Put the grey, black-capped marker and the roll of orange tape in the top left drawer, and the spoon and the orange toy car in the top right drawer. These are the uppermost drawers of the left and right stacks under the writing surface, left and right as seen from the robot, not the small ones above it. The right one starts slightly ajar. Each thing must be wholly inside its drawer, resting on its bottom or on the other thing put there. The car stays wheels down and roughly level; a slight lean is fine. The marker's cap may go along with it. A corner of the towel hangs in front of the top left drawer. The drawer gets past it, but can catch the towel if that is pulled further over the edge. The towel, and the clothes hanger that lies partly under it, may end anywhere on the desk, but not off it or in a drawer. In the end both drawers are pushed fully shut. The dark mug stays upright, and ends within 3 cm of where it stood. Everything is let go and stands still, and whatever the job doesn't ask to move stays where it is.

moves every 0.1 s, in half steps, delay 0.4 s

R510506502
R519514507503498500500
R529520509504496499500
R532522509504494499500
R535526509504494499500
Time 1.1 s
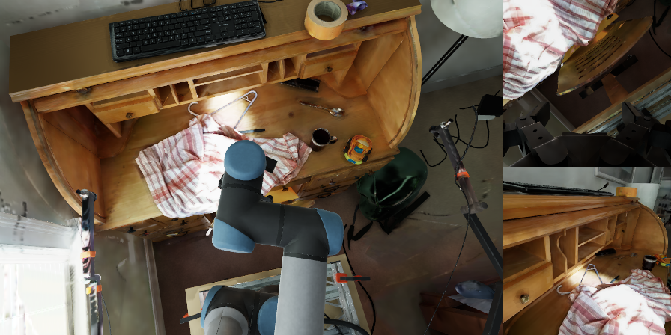C571 R500694292499600497591500458085

R535526509504494499500
R538528509504494499500
R539530511504494499500
R541530509504494499500
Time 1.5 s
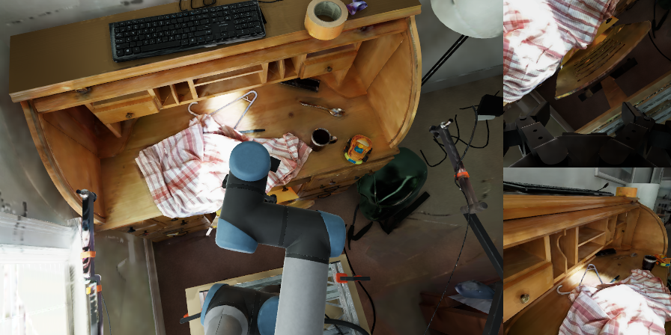C571 R503696293499600499591500459085

R541530509504494499500
R541530509504494499500
R538528509504494499500
R538528509504494499500
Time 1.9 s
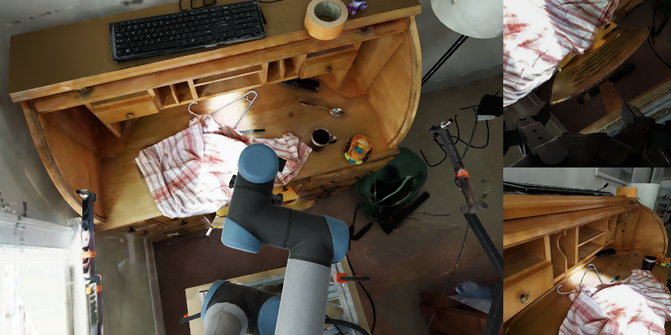C571 R507699295499600501592501461085

R538530509504494499500
R538530509504496499500
R538530509504496499500
R539530511504494499500
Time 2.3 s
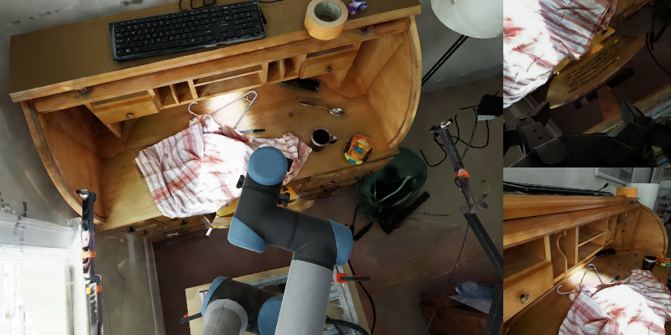C571 R512702296500600503593501464085

R539530511504494499500
R539532511504494499500
R536530511504494499500
R536532511504494499500
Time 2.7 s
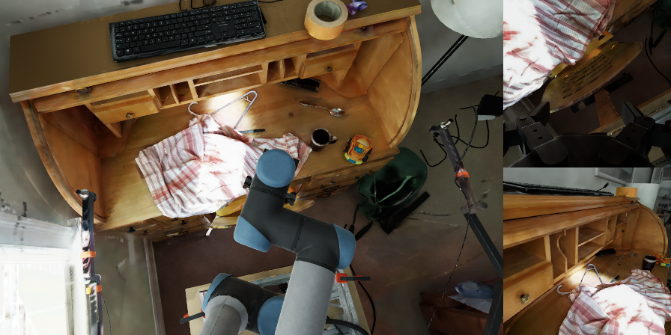C571 R517705298501600505594501466085

R536532511506494500500
R538532509506494500500
R538532509506494500500
R539532511503494500500
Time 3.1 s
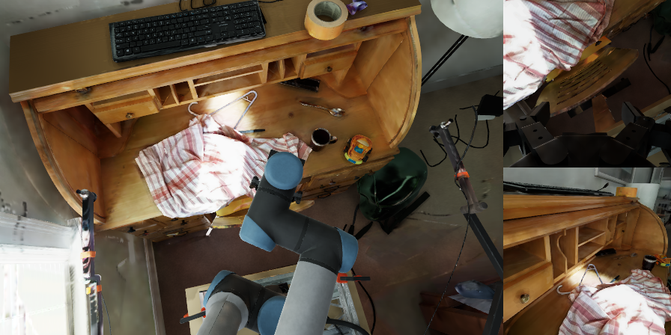C571 R522708299501600507595501468085

R539532511503494500500
R539532511503494500500
R538532509503494500500
R538532509504496499500
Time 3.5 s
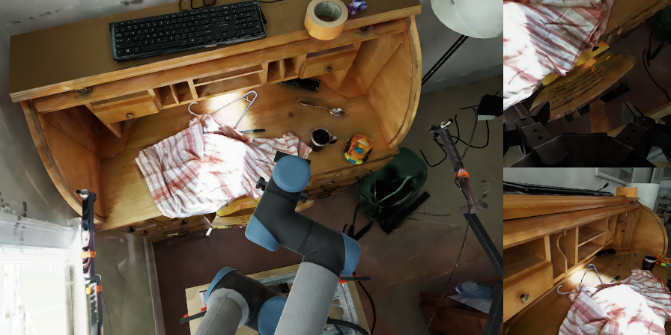C571 R526711301501599510596502471085

R538532509504496499500
R538532509504494499500
R538532509504494499500
R538532509504494499500
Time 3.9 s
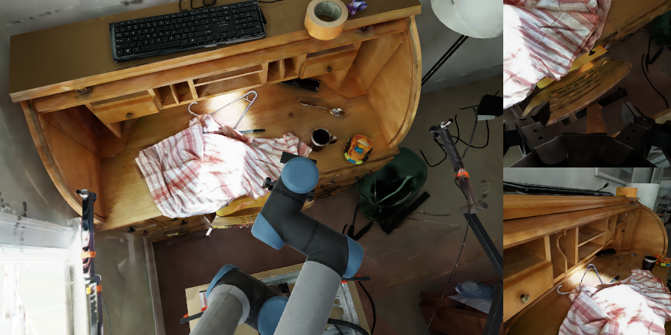C571 R531714303502599512596502473085

R538532509504494499500
R538532509503494500500
R536532511504494502500
R536532511504494502500
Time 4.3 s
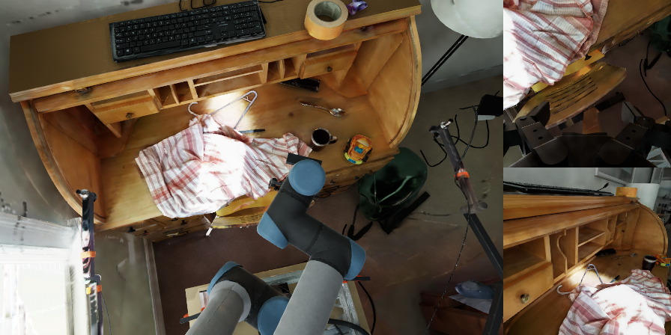C571 R535717304502599514597501475085

R536532511504494502500
R536532511504494499500
R536532511504494499500
R538532509504494499500
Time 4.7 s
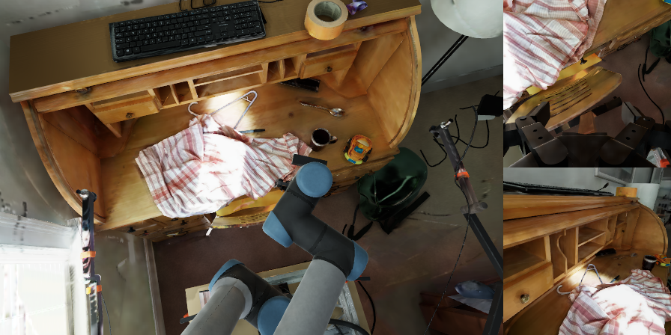C571 R541721306502599516597501478085

R538532509504494499500
R538532509504494499500
R535530509503494500500
R535530509504494502500
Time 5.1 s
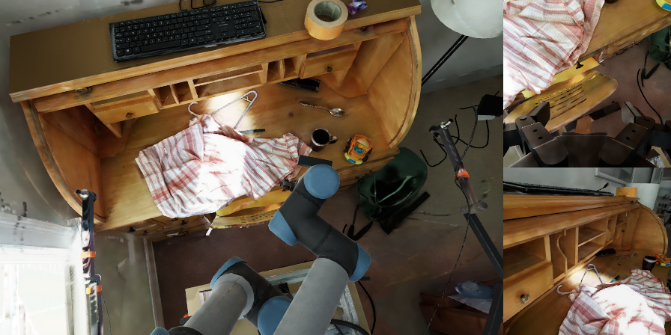C571 R545724307502598518598502480085

R535530509504496502500
R536532511506496500500
R538532509504494499500
R538532509504494499500
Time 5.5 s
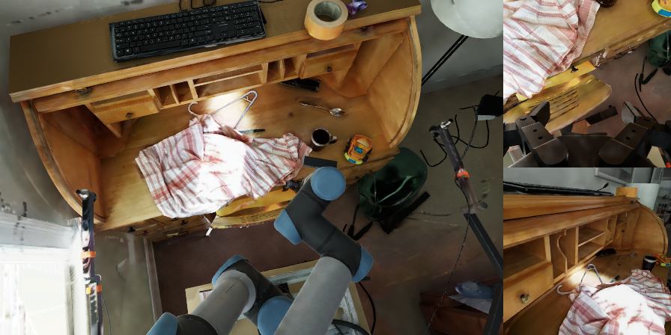C571 R550727309503598521598501483085

R538532509504494499500
R538532509504494499500
R535532509504494502500
R535532509504494502500
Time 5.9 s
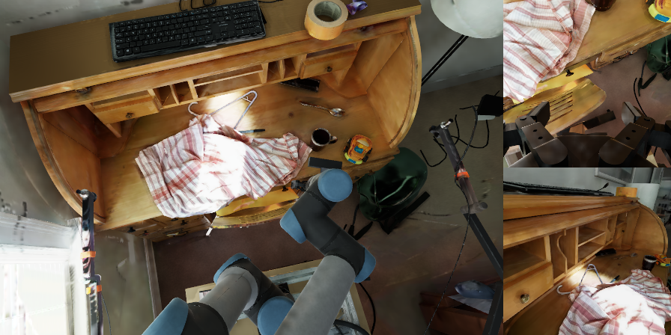C571 R555730310502597523599501485085

R535532509504494502500
R536532511504494502500
R536532511504494499500
R536532511504494499500
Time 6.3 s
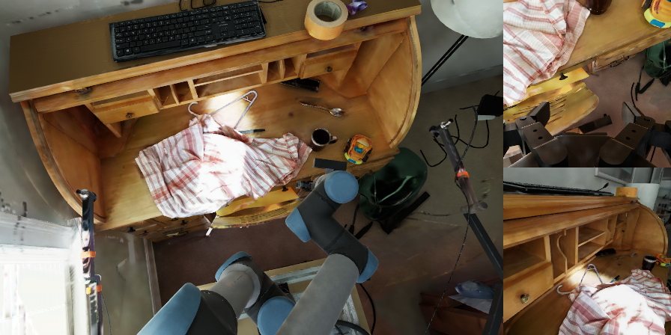C571 R559733312502597525599501487085

R536532511504494499500
R536532511506496500500
R535530509504496502500
R535530509504496502500
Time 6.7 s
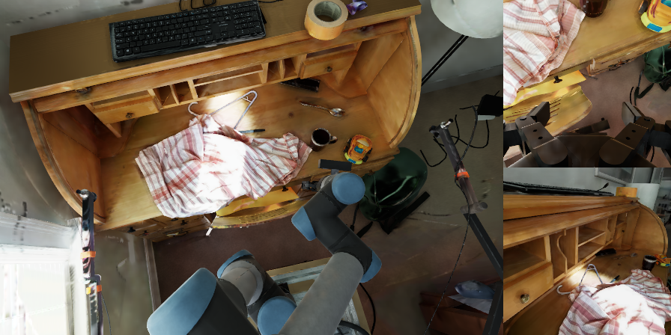C571 R564736313502596527599501490085

R535532509504494502500
R536530511503494500500
R538530512504494499500
R539530511504494499500
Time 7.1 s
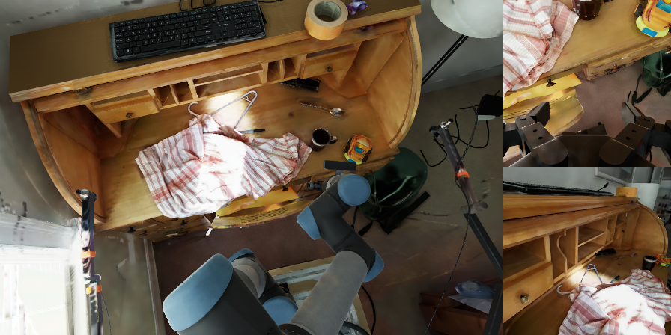C571 R569740315502596529600501492085

R539530511506494500500
R539530511506494500500
R536528511506496500500
R538528512506496500500
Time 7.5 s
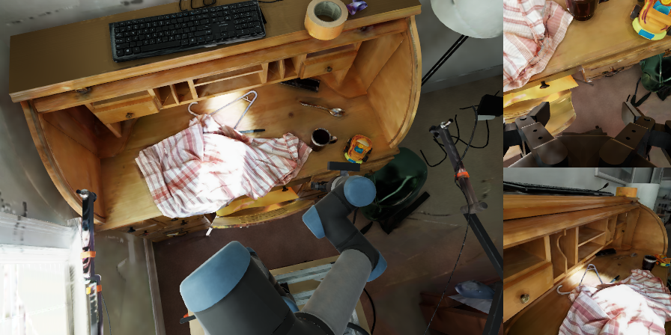C571 R572743316501595531600501494085

R538526512503496500500
R538528512503494500500
R538528512503494500500
R540528512506494500500
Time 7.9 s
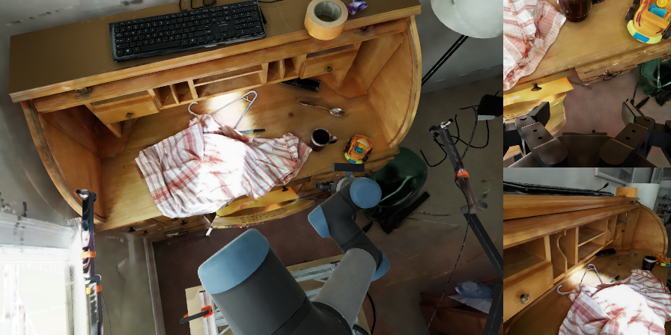C571 R578746318501594533600501497085

R540528512506494500500
R540528512506494500500
R538528512506496500500
R538528512504496502500
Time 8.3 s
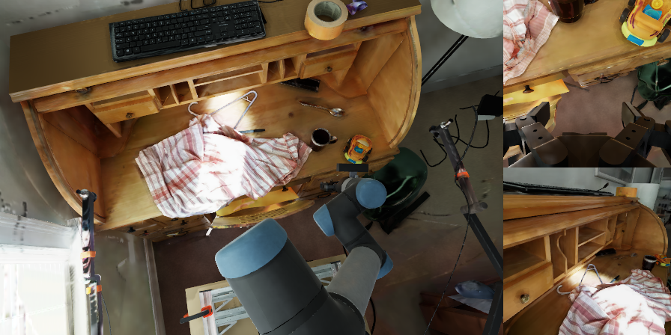C571 R582749319500594534600500499085

R538528512504496502500
R538528512504496502500
R538528512504494502500
R538530512506494500500
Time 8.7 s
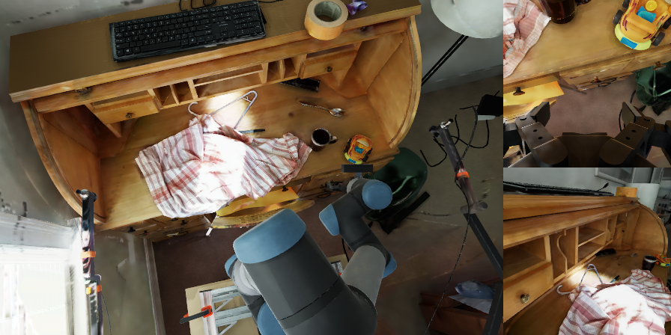C571 R587753321499593537600500501085

R538530512504494499500
R539530511504494499500
R536528511504496499500
R536528511504496502500
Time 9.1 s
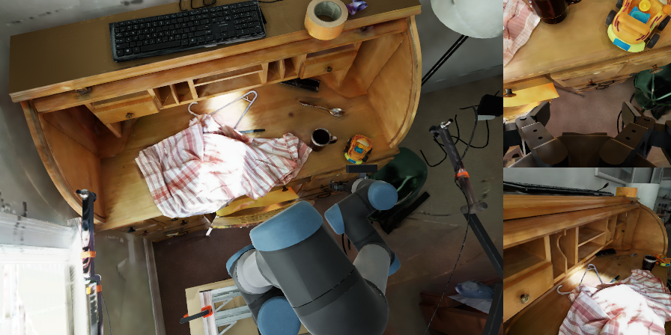C571 R592756322498592538600501503085

R538528512504496502500
R538528512504496502500
R539528511504494502500
R539530511504494502500
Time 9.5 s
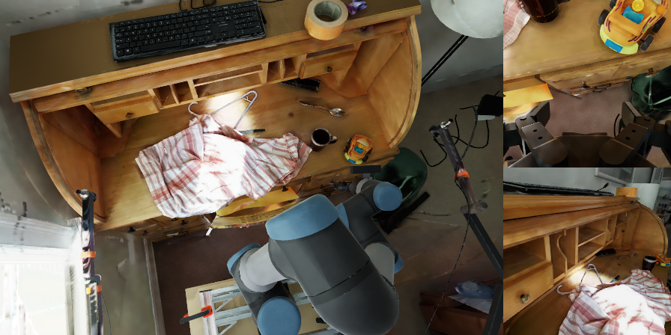C571 R596758324498592540600500505085

R539530511504494502500
R539530511504494502500
R538528512504496502500
R538528512506496500500
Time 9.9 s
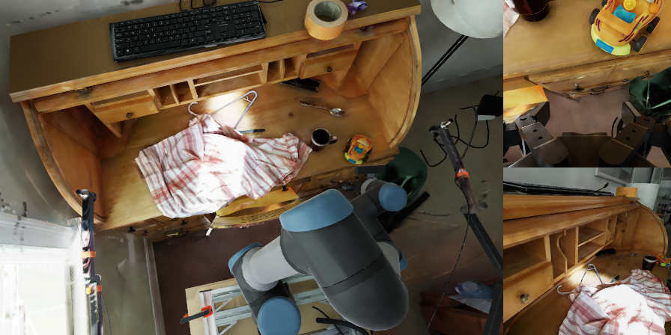C571 R600761325497591541600500507085

R538528512506496500500
R538528512506496500500
R538530512504496502500
R538530512504494502500
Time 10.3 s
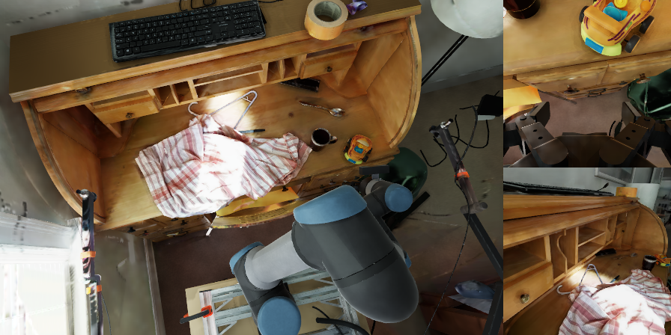C571 R606765327495590543600500510085

R538530512504494502500
R538530512504494502500
R536528511504496502500
R536530511504496502500
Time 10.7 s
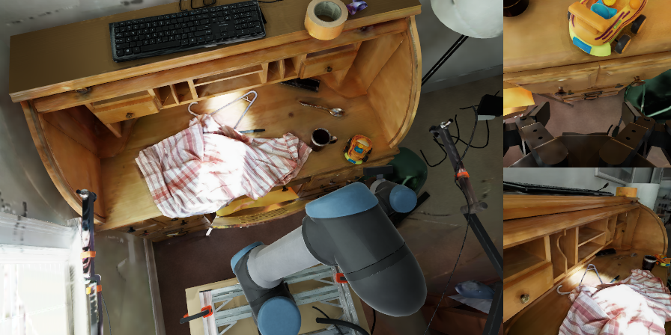C571 R611768328495589545599500511085

R536530511504496502500
R536530511504494502500
R536530511504494502500
R538530512504494502500
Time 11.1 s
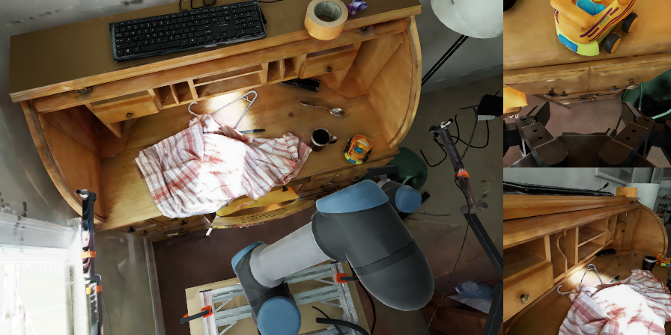C571 R615771330494588546599500513085

R538530512504494502500
R538530512504494502500
R536530511504496502500
R535530509504496502500
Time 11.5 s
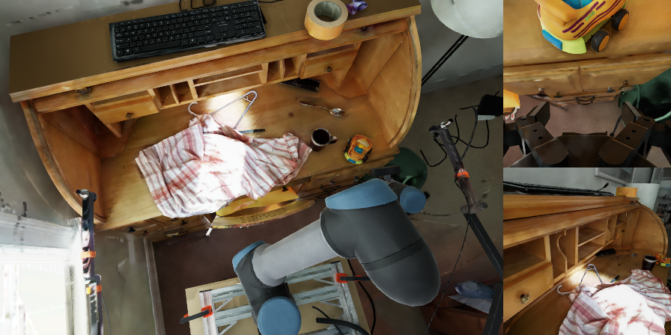C571 R619774331493587548599500515085

R535530509504496502500
R536530511504494502500
R536530511505494503500
R535528509505494503500
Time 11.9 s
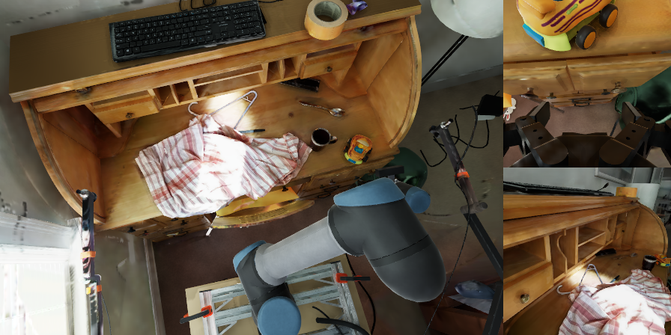C571 R624777333491587549598500518085

R532528509505494503500
R528526507504496502500
R525524507504496502500
R522522507
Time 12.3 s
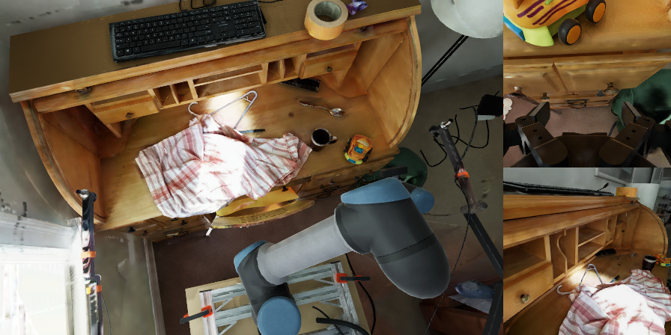C571 R629780334490586551598500520085

R521520505503496503500
R514516504
R514516504
R513514502501498501500
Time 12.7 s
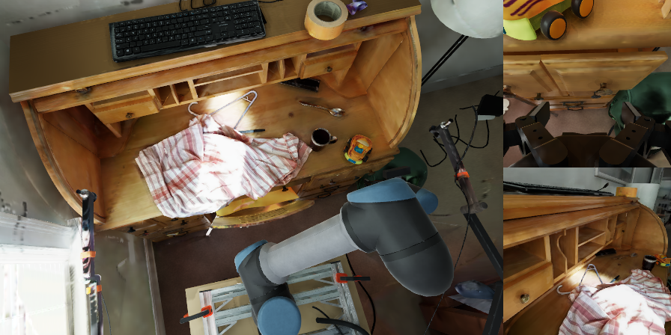C571 R633783336489584553598499522085

R513514502
R513514502501498501500
R510514502
R510514502503498503500
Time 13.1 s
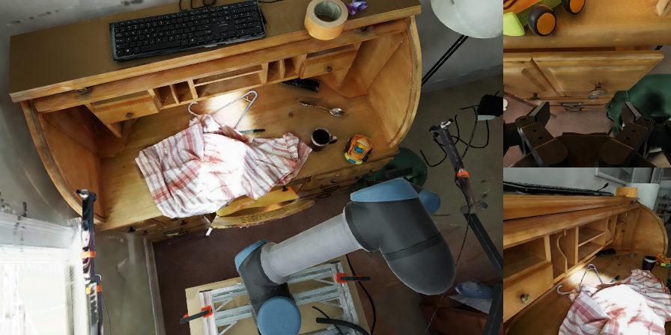C571 R636785337487584553597500523085

R507512502
R507512502
R506510500501498501500
R506510500
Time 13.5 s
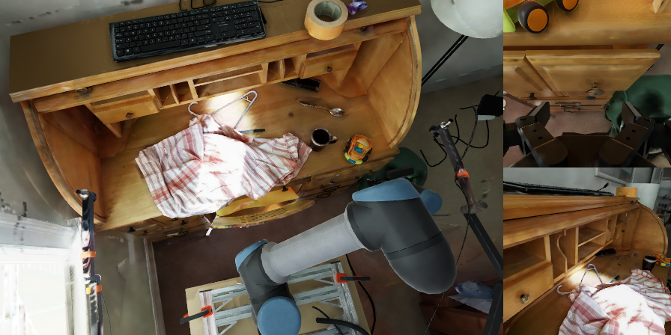C571 R637786337487583554597499524085

R506510500
R504510499
R503510500501498501500
R503510500
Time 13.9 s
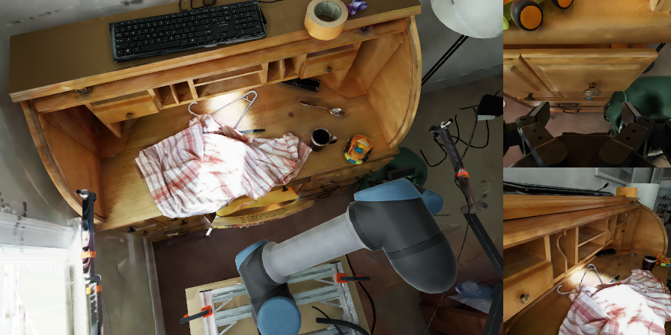C571 R639786338486583554597500525085

R503510500
R503510500
R504510499
R504508499
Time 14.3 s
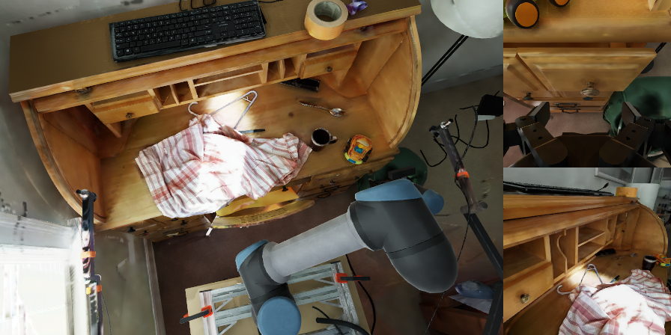C571 R639787338486583555597499525085

R504508499501498501500
R503508500
R500508500
R500506500
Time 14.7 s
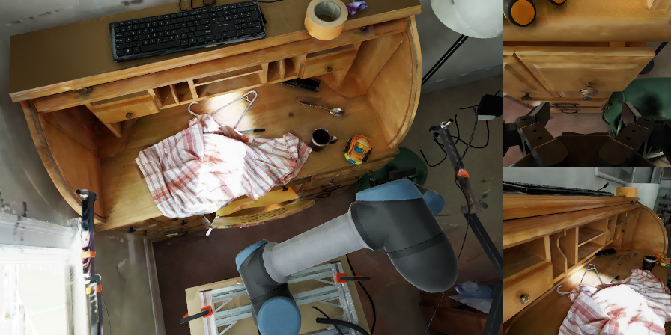C571 R640788338486582555597499526085

R499506499
R499506499
R497506497
R497504497
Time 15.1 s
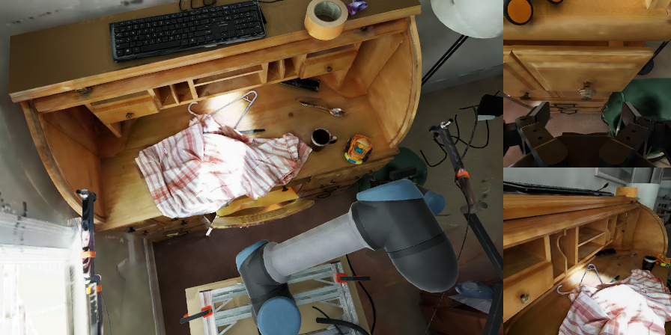C571 R641788338486582555596499526085

R499504499
hold
hold
hold
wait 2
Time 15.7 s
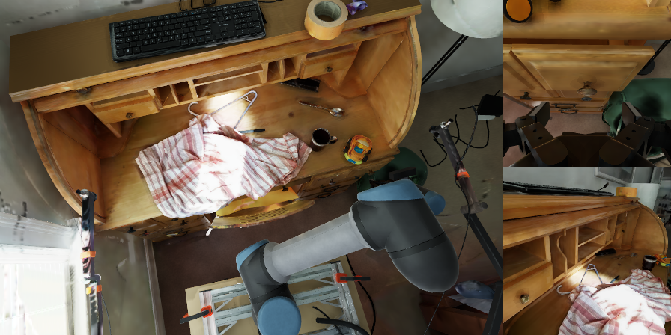C571 R641789338485582555596500527085

hold
R498506507500500500491
R497514511500500500491
R496524517500500500470
R494532524500500500470
R494536527500500500474
R494538529500500500479
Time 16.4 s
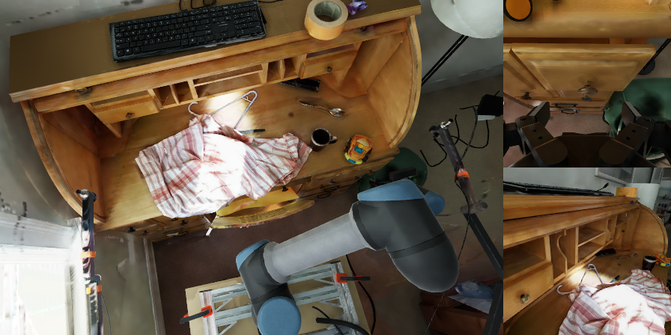C571 R641789338485582555596500527085

R494538529500500500479
R494540529500500500492
R494540529500500500493
R493534525500500500493
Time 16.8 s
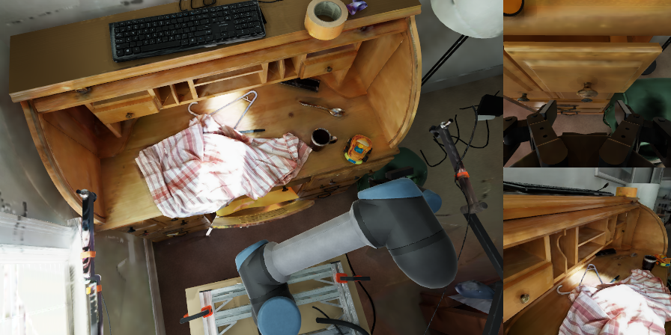C571 R640793340485582555596500526062

R493530522
R495526521
R496520517
R496516514
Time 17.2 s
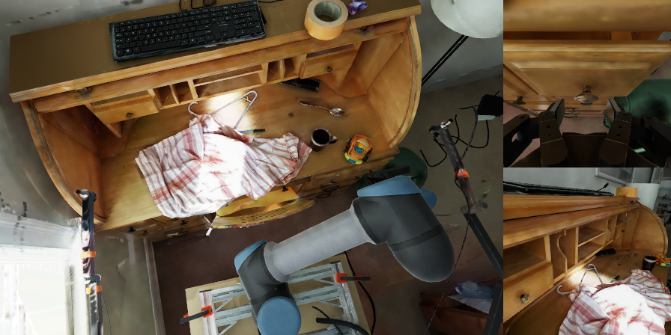C571 R640797344485582555596500526050

R497512511499500499492
R497508508499500499492
R497504505500500500492
R498502504
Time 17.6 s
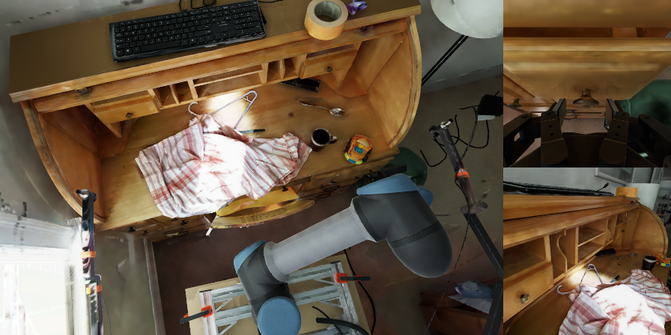C571 R639800346485582556596500526048

hold
hold
hold
hold
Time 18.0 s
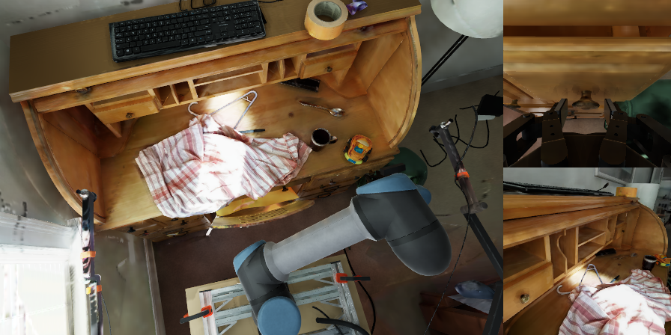C571 R639802347485582555596500526042

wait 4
R500500500499500499460
R500500500499500499460
R500500500499500499460
hold
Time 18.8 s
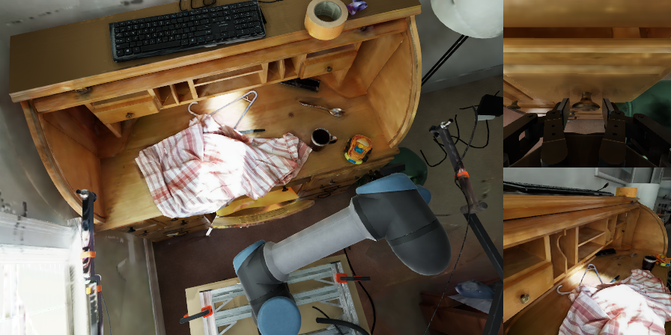C571 R639802347485582555596500526040

R500500497500500500467
R500500497500500500468
R500500497500500500468
hold
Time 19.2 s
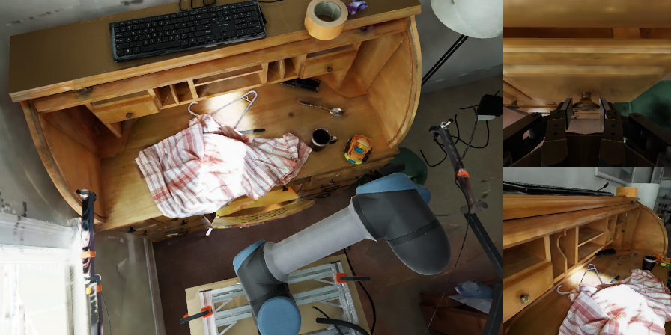C571 R639802347485582555596500526033

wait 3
R500500492
R502500485
R506500473
R509500465
R511500458
R511500455
R513500451497500500490
R513500451
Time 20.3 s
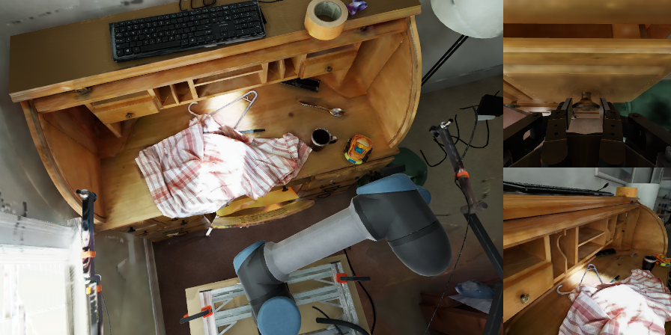C571 R639802346485582556596500526032

R514500450494500500490
R513500448
R513500448
R513500448
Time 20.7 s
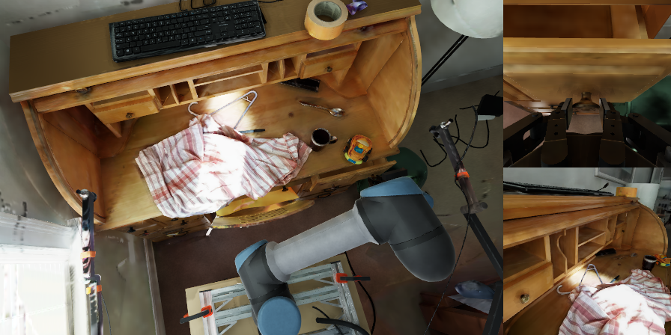C571 R640802342485582556596500526032

R513500448496500498490
R513500448
R513500448494500500490
R513500448
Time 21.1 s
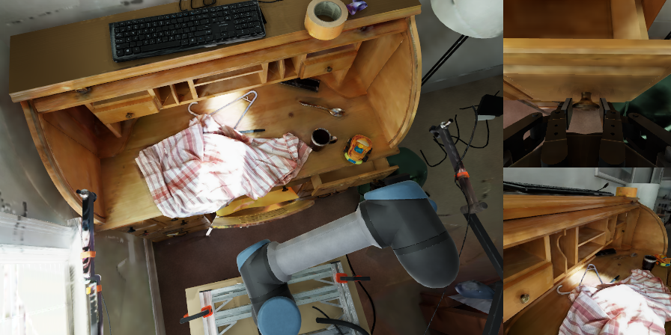C571 R642802336485583554596500527032

R514500447
R513500448494500500490
R513500448
R513500448
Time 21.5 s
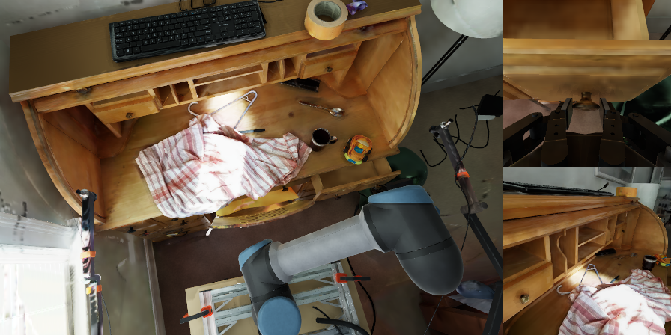C571 R643802330486583554596500527032

R514500447
R514500447496500498490
R514500447
R513500448494500500490
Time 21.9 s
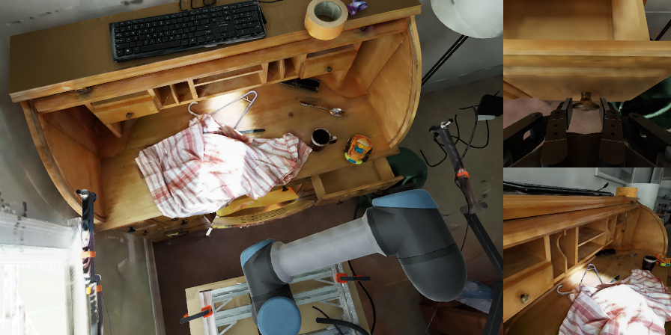C571 R645802325486584552596500527032

R513500448
R514500447
R514500447494500500490
R514500447
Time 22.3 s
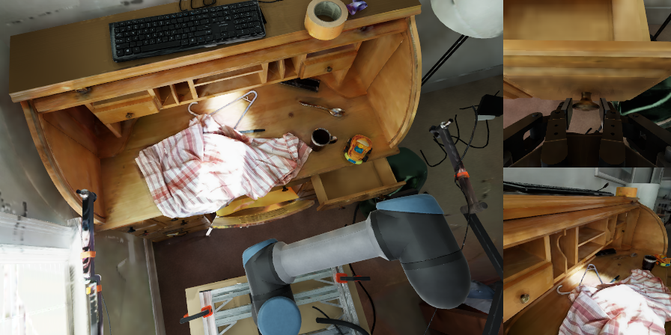C571 R647802318486585551596500527032

R514500447
R514500447496502498490
R514500450
R514500453496500498490
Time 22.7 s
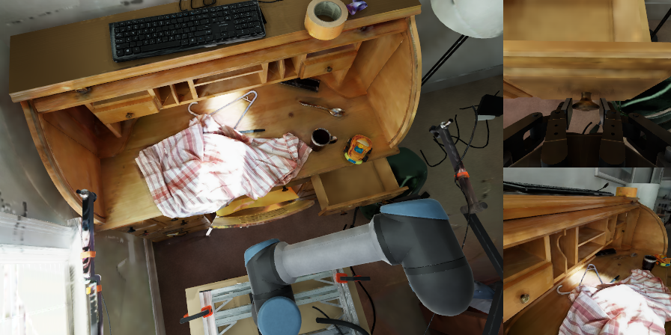C571 R648802312486586550596500527032

R513500454
R511500458494500500490
R511500461
R509500465
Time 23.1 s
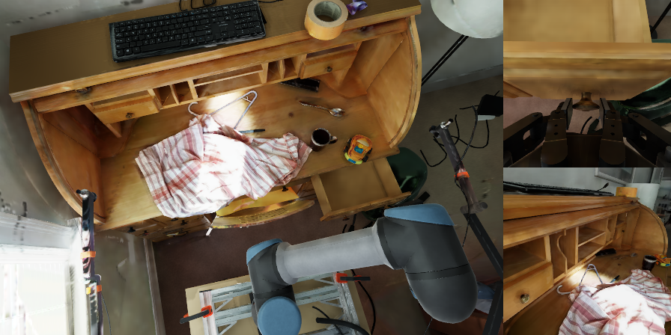C571 R650802307487586549596500527032

R509500468
R509500471
R507500472
R507500475
